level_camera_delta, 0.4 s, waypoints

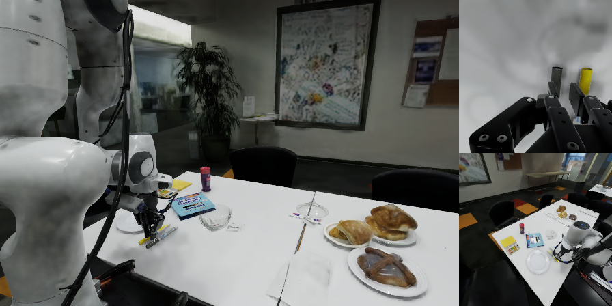R -279 488 714, -1 100 -1, -84 0 54, 22. Camera 529, -1 28 96, 100 3 0

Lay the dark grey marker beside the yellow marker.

R508417506499500500501
